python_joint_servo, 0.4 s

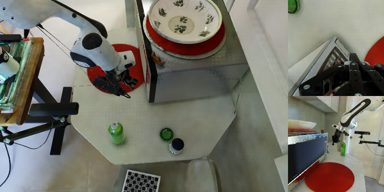R joints -30 33 14 -102 4 154 -80, 712 -212 181, 36 3 -93, -78 56 -28, 0. Camera 735 -716 1018, 3 47 -88, 100 -4 1
arm.servo_j([-0.530, 0.569, 0.240, -1.781, 0.070, 2.687, -1.402])
arm.gripper.move(0.000)

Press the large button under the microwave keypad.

arm.servo_j([-0.791, 0.867, 0.558, -1.848, 0.163, 3.211, -1.704])
